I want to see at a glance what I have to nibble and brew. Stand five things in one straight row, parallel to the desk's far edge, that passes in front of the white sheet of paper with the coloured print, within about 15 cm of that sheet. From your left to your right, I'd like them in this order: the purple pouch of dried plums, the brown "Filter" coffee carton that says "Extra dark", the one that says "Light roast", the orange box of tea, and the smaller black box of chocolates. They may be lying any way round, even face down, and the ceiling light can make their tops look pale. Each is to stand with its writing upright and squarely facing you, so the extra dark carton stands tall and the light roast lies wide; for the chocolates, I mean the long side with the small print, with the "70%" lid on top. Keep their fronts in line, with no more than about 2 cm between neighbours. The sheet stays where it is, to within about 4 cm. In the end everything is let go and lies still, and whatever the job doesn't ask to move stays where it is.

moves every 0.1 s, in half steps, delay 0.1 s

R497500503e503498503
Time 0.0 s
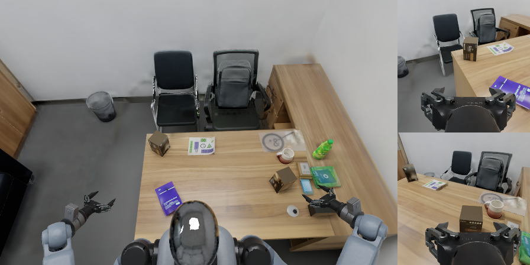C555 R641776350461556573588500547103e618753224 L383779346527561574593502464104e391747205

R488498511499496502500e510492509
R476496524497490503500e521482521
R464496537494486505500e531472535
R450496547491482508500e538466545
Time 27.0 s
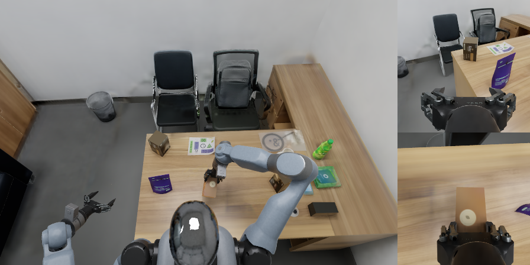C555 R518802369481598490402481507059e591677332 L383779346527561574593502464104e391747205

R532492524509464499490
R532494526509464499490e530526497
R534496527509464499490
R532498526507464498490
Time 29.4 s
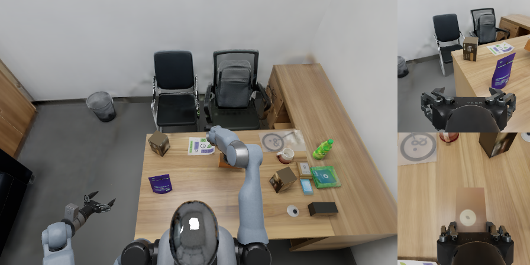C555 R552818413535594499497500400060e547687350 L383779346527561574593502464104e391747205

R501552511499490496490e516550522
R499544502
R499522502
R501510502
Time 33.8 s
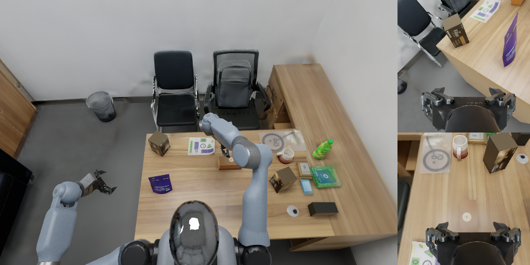C555 R546789415539592500503499400103e552677345 L381788372522583552560531426104e363733243

L527522602488542540500e471464656
L536522607490542541500e488468664
L550520609492542541500e504474664
L559520608492542541500e521476663
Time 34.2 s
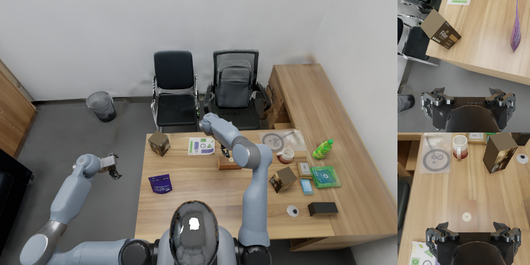C555 R546789415539592500503499400103e552677345 L388792393509591540523537410104e359726276

L572516606494542540500e537480660
L579514604495540538500e551488649
L588516594495538536500e564494641
L596510590498534535500e572498628
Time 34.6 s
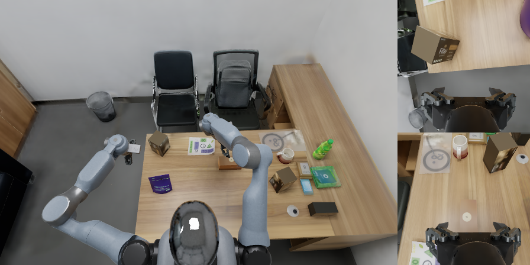C555 R546789415539592500503499400103e552677345 L404795415493593536483535408104e367723308

L599508580500532534500e578500616
L602506571501530530500e578504599
L596506556501528525500e577506582
L590504546502524521500e573506568
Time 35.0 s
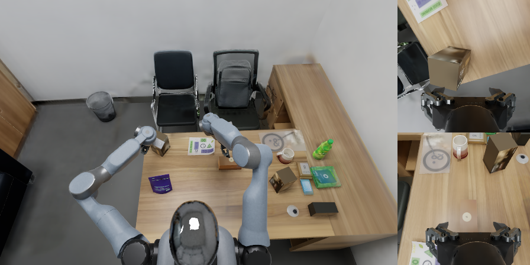C555 R546789415539592500503499400103e552677345 L425796431480590540454527416104e383723331

L578500538502518520500e565506555
L565500528502514515500e556506542
L547502518501510511500e539506529
L524500511500506506500e523504515
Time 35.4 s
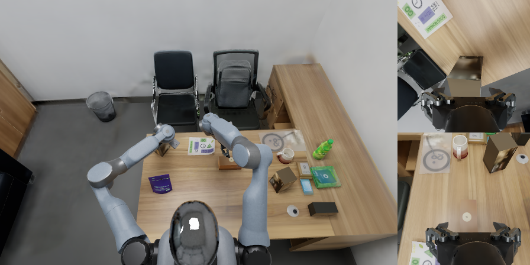C555 R546789415539592500503499400103e552677345 L440796439474586545440522423104e395724342

L509502505e507502504
hold
hold
hold
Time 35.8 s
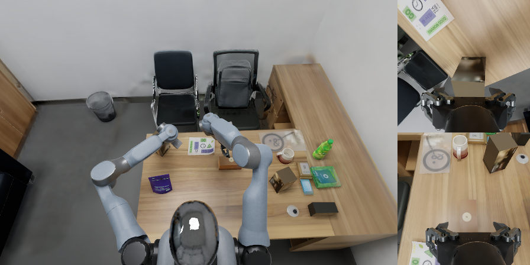C555 R546789415539592500503499400103e552677345 L442796440474585545438521424104e398724344

hold
L498504499
L498508501
L495516503
L491520503e499480498
L489524503e499476498
L485516508502498501500
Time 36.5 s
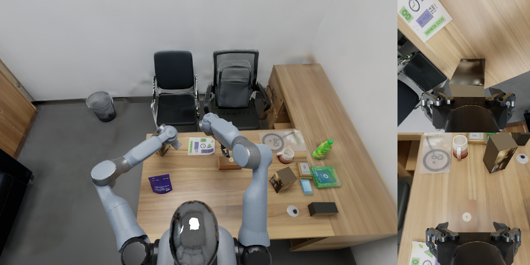C555 R546789415539592500503499400103e552677345 L442800440474586545438521424104e398723344

L493516510
L496518511
L498518514498498501500e523488513
L499518516495498503500e530482518
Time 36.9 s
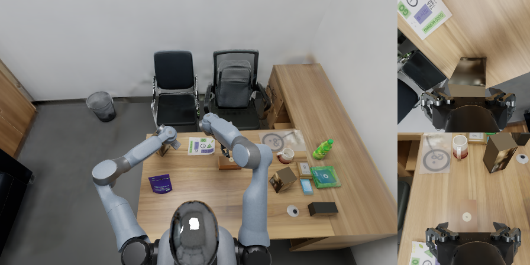C555 R546789415539592500503499400103e552677345 L440804442474586544439521424104e399723345

L492512519494496506500
L487514515491492508500
L485522508487490509500
L482526505485490508500
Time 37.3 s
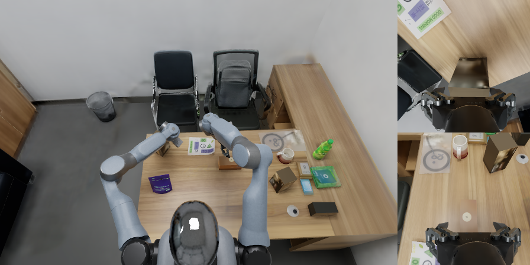C555 R546789415539592500503499400103e552677345 L440807444469587538440513421104e406721349

L482522505489490507500e545490518
L480520504492492506500e540488514
L479516508494494506500
L479520508494494506500
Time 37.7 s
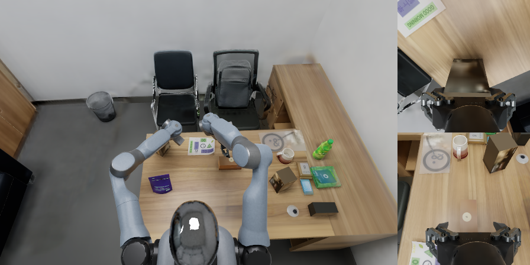C555 R546789415539592500503499400103e552677345 L437812445463588529444504417104e415721352

L487518502494496505500
L491514501
L491512503e511492504
L495510503500498500460e510490503
